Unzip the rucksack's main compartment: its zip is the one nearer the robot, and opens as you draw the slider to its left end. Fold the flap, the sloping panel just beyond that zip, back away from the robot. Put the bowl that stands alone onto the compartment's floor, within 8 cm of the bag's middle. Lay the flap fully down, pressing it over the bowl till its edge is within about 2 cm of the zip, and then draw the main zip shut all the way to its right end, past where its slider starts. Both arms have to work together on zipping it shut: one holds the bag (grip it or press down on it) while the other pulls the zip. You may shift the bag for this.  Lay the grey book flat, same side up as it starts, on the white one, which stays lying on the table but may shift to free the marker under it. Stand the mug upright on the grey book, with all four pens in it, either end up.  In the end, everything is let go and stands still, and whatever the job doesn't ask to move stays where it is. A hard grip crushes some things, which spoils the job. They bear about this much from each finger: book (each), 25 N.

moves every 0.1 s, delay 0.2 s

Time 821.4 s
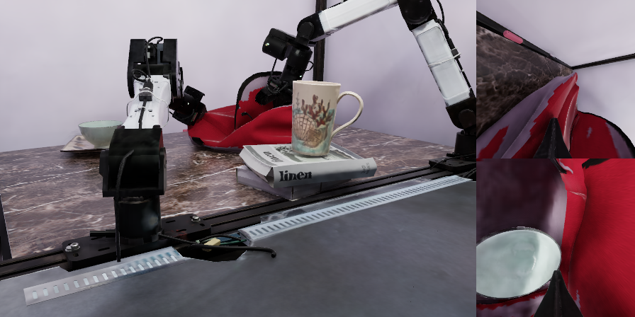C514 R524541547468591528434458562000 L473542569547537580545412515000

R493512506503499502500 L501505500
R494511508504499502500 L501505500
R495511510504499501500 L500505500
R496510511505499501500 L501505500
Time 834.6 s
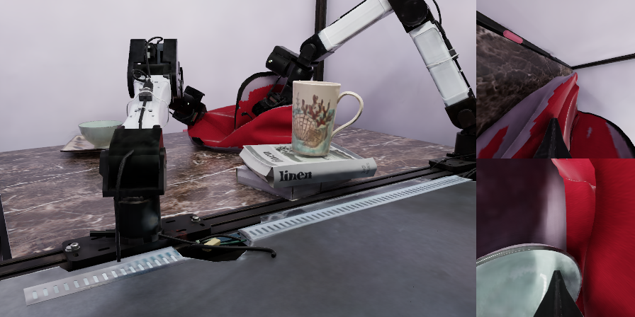C514 R522551549460588524446456571000 L473542569547537580545412515000

L500505500
L500505500
R514502491496499493500 L500505500
R527503483492499486500 L500505500
R530504481492499485500 L500505500
R527491484495497484500 L501505500
R520476490500494485500 L500505500
R512461494503493487500 L500505500
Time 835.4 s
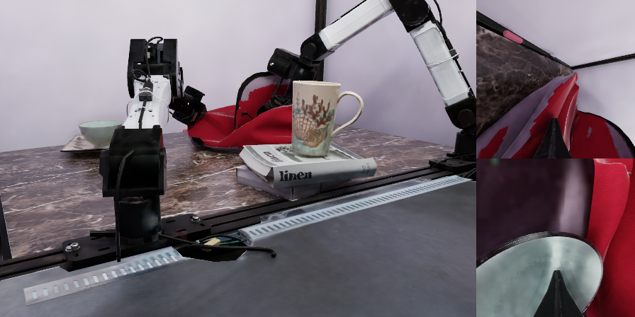C514 R529553546471594519440467573000 L473542569547537580545412515000

R509453494505492489500 L500505500
R508450492506493492510 L500505500
R507449489507494495510 L500505500
R504447487507494497509 L500505500
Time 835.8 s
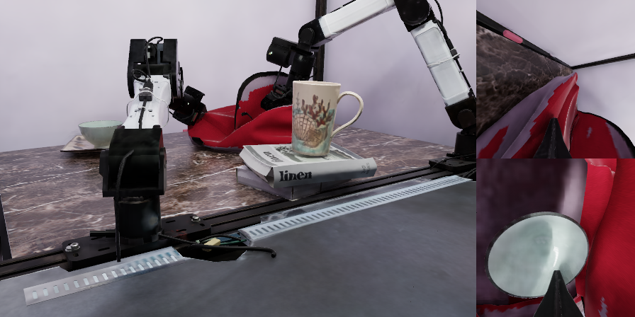C514 R531542548476594522436467569001 L473542569547537580545412515000

R502444487507495499500 L500505500
R498443491507496501526 L500505500
R497444493506496502526 L500505500
R493445495506497504517 L500505500
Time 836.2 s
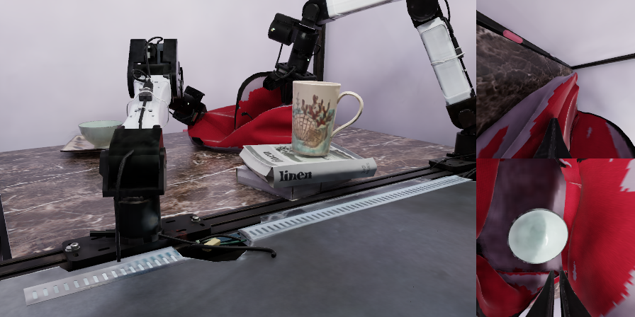C514 R530526547473592529434461564019 L473542569547537580545412515000

R490446497506497505500 L500505500
R482457502506497506505 L500505500
R474468508505496506500 L500505500
R477488506503497503500 L500505500
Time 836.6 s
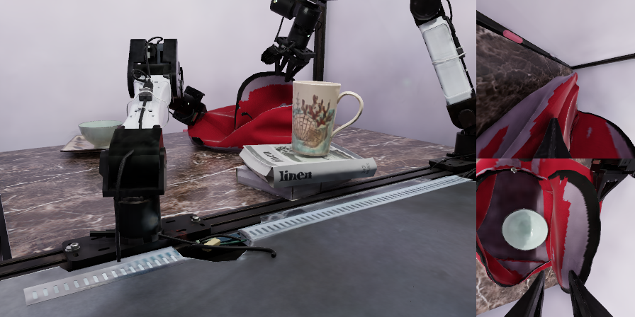C514 R527508550464586535438450560037 L473542569547537580545412515000

R473508509501498501500 L500505500
R473520512500499501500 L500505500
R475516511 L500505500
R478515507 L500505500
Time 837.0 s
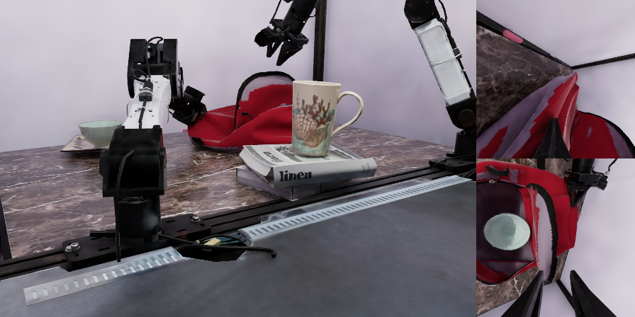C514 R520504553459583538440444557040 L473542569547537580545412515000

R483515505 L500505500
R488519503500500501500 L500505500
R493526500499500498500 L500505500
R496527499498500497500 L500505500
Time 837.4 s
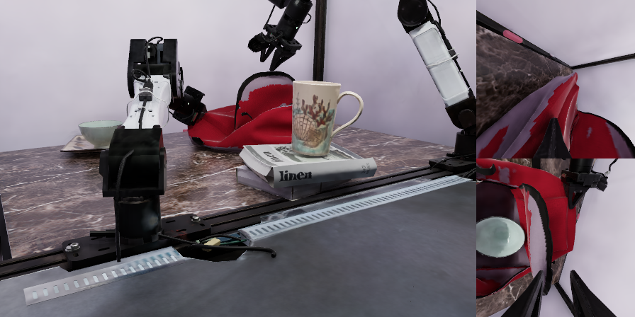C514 R517506555457581539441442556040 L473542569547537580545412515000

R496518499 L500505500
R495513499 L500505500
R496512499499499500500 L500505500
R497511498 L500505500
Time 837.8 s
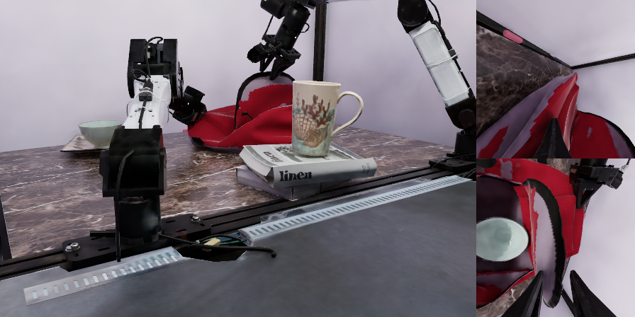C514 R518513554460584537439445557040 L473542569547537580545412515000

R497508498499499500500 L500505500
R498507498 L500505500
R498504498499500500500 L500505500
R498503498 L500505500
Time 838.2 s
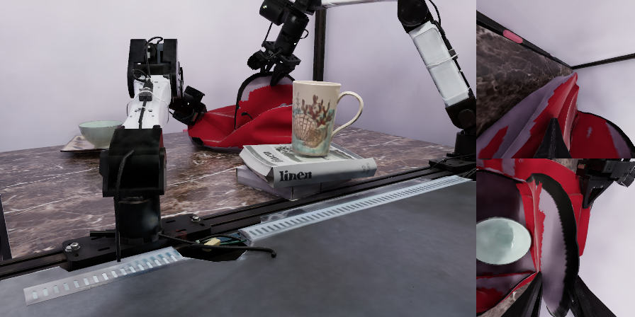C514 R518516554461584537438446558040 L473542569547537580545412515000

R497499499 L500505500
R497499499 L500505500
R497499498 L500505500
R497499498 L500505500
R497499498 L500505500
R497499499 L500505500
R497499499 L500505500
R498499499 L500505500
R498500499 L500505500
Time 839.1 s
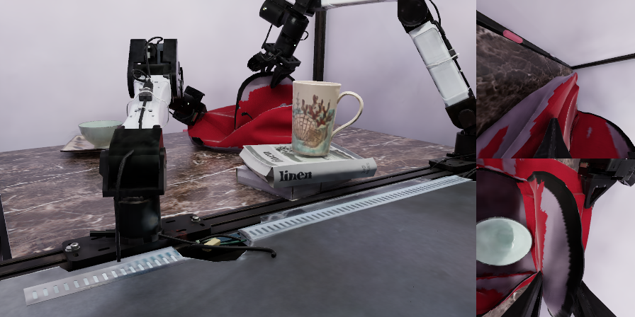C514 R518517554461584537438446558040 L473542569547537580545412515000

R499502499 L500505500
R499502499 L500505500
R500503499 L500505500
R501505499 L500505500
